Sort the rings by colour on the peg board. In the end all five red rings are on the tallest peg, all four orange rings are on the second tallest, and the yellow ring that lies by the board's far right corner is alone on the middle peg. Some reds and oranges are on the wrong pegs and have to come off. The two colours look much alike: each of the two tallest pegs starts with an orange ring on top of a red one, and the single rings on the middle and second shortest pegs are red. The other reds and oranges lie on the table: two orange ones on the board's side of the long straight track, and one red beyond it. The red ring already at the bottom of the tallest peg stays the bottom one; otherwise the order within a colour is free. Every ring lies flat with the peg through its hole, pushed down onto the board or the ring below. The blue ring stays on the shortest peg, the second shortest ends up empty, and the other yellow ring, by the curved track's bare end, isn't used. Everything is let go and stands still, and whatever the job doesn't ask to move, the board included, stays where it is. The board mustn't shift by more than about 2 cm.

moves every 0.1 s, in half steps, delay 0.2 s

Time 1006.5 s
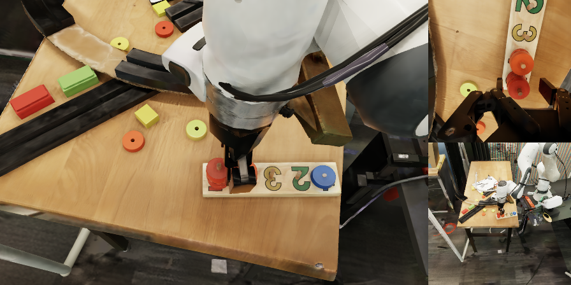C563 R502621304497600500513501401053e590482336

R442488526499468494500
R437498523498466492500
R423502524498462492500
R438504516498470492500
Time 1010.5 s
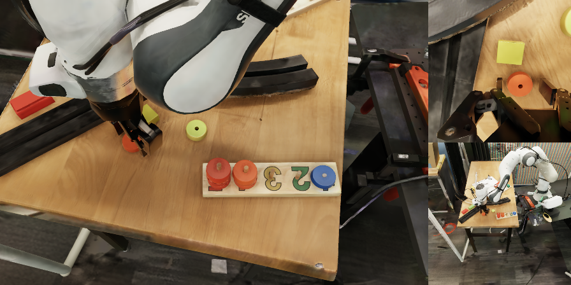C563 R464637320500600500575500434053e561506343

R500498500500500500466
R500500500500498500469
R500500500500498500479
R502500500500500500483
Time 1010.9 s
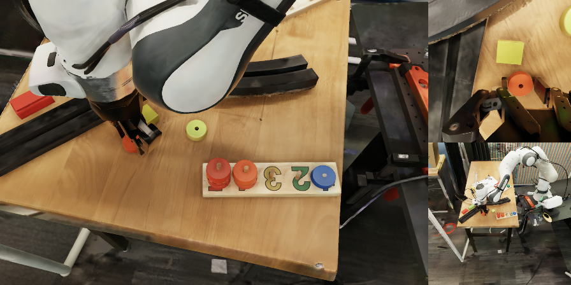C563 R464636320500600500575500434039e561506343

R500500500500500500483
R500500500500500500483
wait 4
R500486500
R500472500
R502440500500514500490
R506412499500528500490
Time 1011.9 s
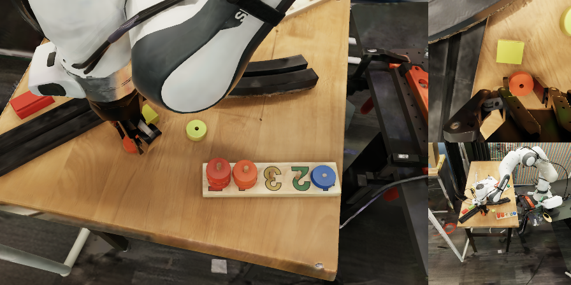C563 R464636320500600500575500434037e562506343

R539396489502540502490
R570390482502546502490
R597414478504544501490
R616436478504542499490
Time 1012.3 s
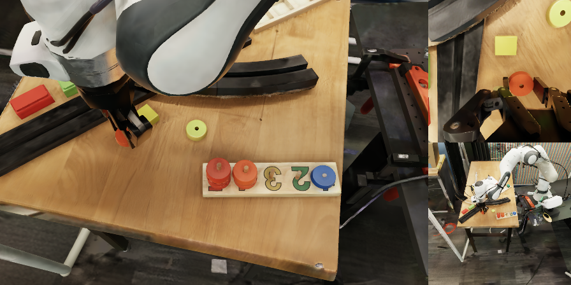C563 R464627318500600498568499426037e565502342

R623454482504540499490
R597470494504530501490
R593478495503530503490
R592482491503532505490
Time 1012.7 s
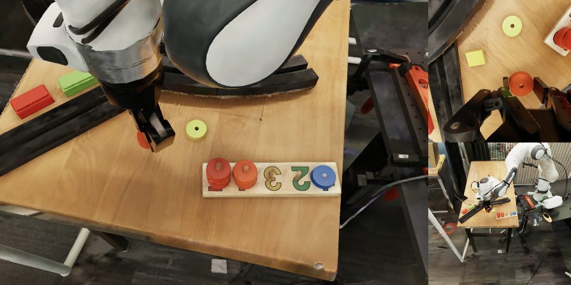C563 R476618313502600499554498416037e575492340

R599486486501536506490
R582486490501528506490
R585488487502530508490
R588492488502534508490
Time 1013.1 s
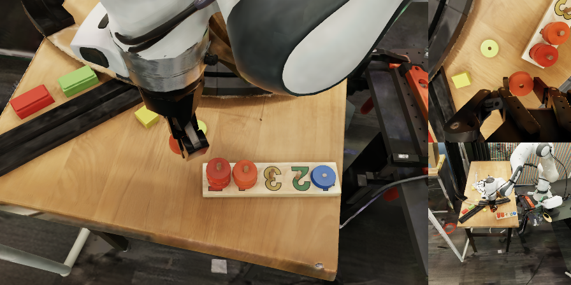C563 R488616309503600500543498410037e582486339

R588494488502536508490
R585500487501536506490
R575500489500536508490
R564502494500534508490
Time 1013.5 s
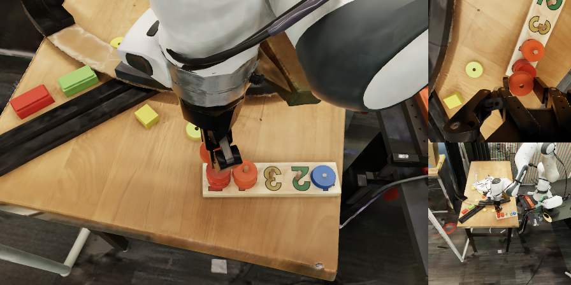C563 R499617306503600500531499405037e588482337

R551500499500528508490
R539504501499528506490
R530506504499528506490
R522510505499528506490
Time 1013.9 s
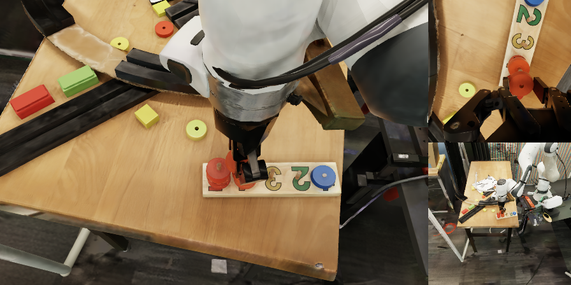C563 R507618303503600500518500402037e593480337

R519510504501526506490
R515510503501522506490
R511512504500516508490
R507514505500512508490
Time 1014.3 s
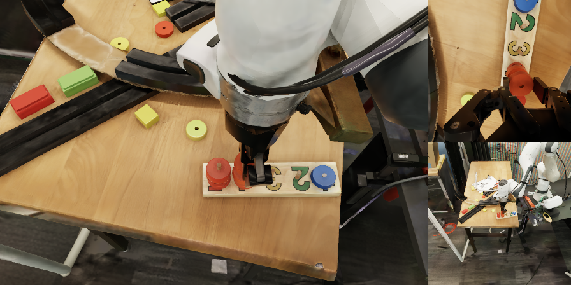C563 R510620303503600500508500400037e593480336

R506514507499510506490
R503510505501508506490
R501506504501506506490
R500504502501506506490
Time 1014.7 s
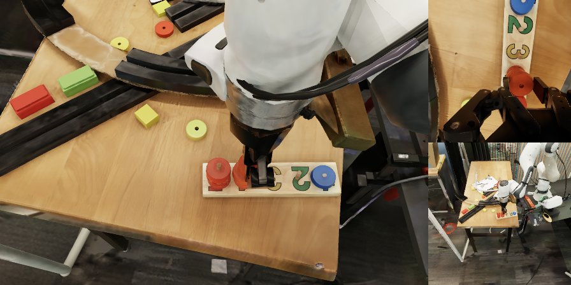C563 R511622303502600500504500400037e593480336

R499504504501506506490
R499504504501506506490
R501504506501504506490
R501504506
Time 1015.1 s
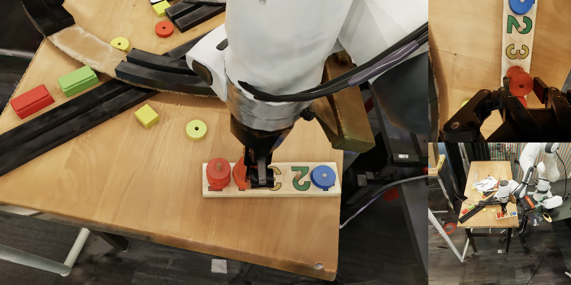C563 R511622303502600499502499400037e593480336

R503500503
hold
R500496502
R500496502
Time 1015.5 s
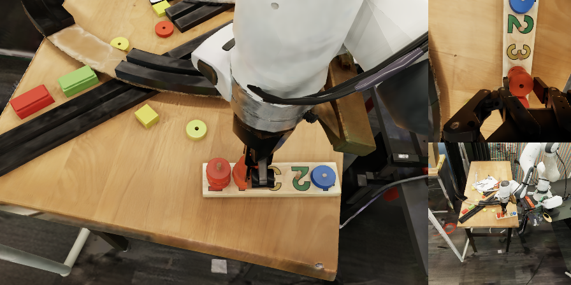C563 R512623303500600500501500400037e593480336

R500496502
R500496500
R500496500
R500496500
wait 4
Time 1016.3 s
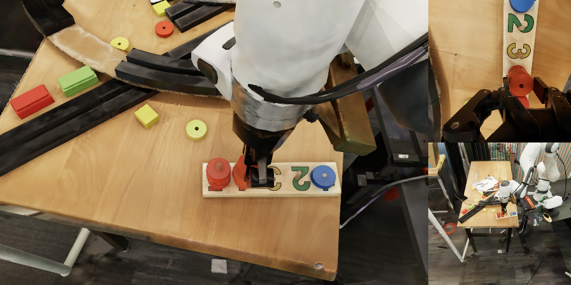C563 R511622303499600500501500400037e593480336

hold
R498500500
R494500499
R494500499
R494502499
R494502499
R494504499
R494504499
R494506499
R494506499
R494508499
R494508499
R494508499
R494510499
R494510499
R494510499
R493510497
R493510497
R491508496
R491510496
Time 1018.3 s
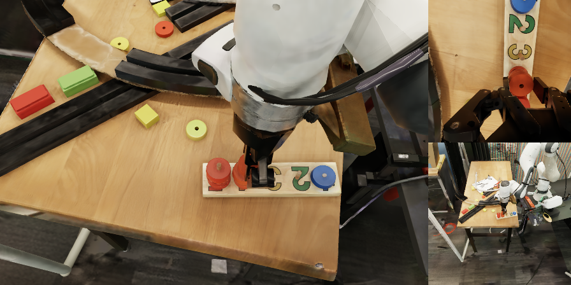C563 R511623303500600500501500400037e593480336

R493512497
R497512497
R497510497
R497504497
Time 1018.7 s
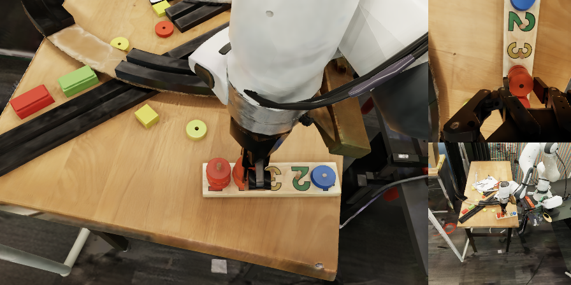C563 R511624303500600500501500400037e592481336

hold
hold
hold
R500498498500500500517
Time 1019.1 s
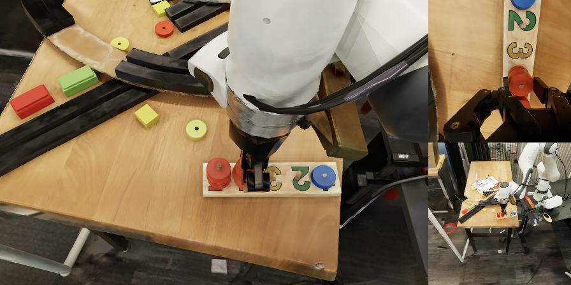C563 R510625303500600500501500400037e591481335

R500498498500500500517
R500498498500500500517
R500500500500500500510
hold
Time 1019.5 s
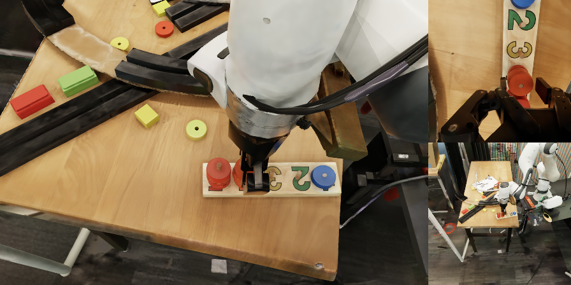C563 R510625303500600500501500400048e591481335

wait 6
R500484500500492500500
R500470500500482500500
R491450523500474500500
R484432547500468498500
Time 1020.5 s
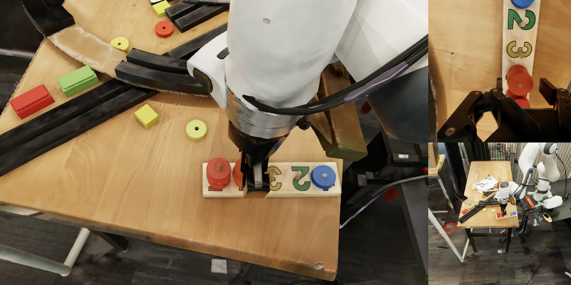C563 R510625303499600500502500400054e591481335

R478432573500470498500
R473438588499472496500
R474450592499474496500
R485466567499480494500
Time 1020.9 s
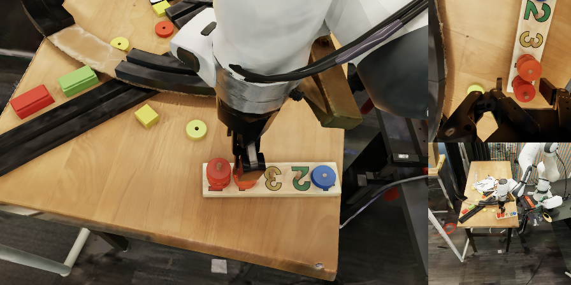C563 R505619309498600501515501401054e593480338

R484474563497480495500
R482478564497480495500
R476478573497478495500
R481482560497482495500
